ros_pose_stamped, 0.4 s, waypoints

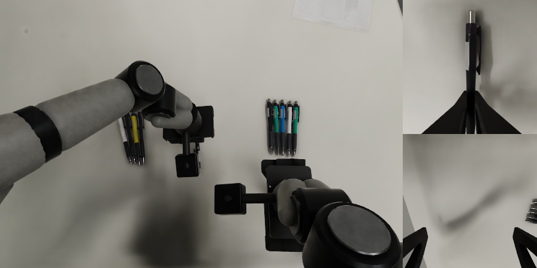R 296 -182 145, -2 -1 -100, 100 -1 -2, 89. L 464 -40 32, 2 -17 -98, -2 98 -17, 8. Camera 247 -53 651, 34 0 -94, 1 -100 0
right_pose: {position: {x: 0.2961, y: -0.1823, z: 0.1446}, orientation: {x: -0.711, y: -0.703, z: 0.010, w: 0.002}}
right_gripper: {position: 0.0890}
left_pose: {position: {x: 0.4636, y: -0.0402, z: 0.0315}, orientation: {x: -0.011, y: 0.996, z: -0.087, w: 0.007}}
left_gripper: {position: 0.0079}

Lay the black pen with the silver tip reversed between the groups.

right_pose: {position: {x: 0.2942, y: -0.1805, z: 0.1445}, orientation: {x: -0.711, y: -0.703, z: 0.010, w: 0.002}}
left_pose: {position: {x: 0.4631, y: -0.0440, z: 0.0254}, orientation: {x: -0.004, y: 0.996, z: -0.091, w: 0.007}}
left_gripper: {position: 0.0000}
